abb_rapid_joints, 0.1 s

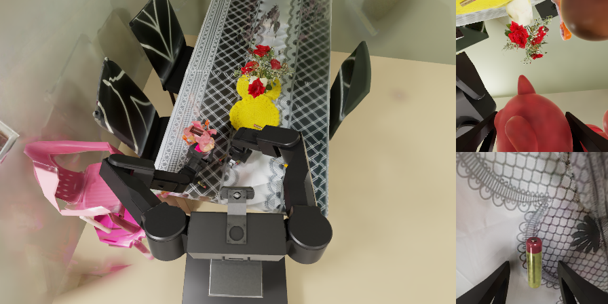R joints -74 2 113 -56 2 62 -2, 472 -15 14, 0 1 -100, 53 85 1, 47. L joints 65 -44 -119 112 -116 -61 -33, 453 139 197, 88 -46 6, 42 84 36, 66. Camera -160 4 1281, 47 3 -88, 3 -100 -2
T_ROB_R: MoveAbsJ [-74.0,1.5,113.0,-55.6,2.3,61.5,-1.5], vmax, fine, tool0;
T_ROB_R: g_MoveTo 46.9;
T_ROB_L: MoveAbsJ [64.6,-43.8,-119.3,112.0,-115.6,-60.5,-32.9], vmax, fine, tool0;
T_ROB_L: g_MoveTo 66.0;

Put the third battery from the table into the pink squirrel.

T_ROB_R: MoveAbsJ [-73.7,0.8,113.5,-54.9,2.9,61.5,-1.9], vmax, fine, tool0;
T_ROB_R: g_MoveTo 42.2;
T_ROB_L: g_MoveTo 25.2;
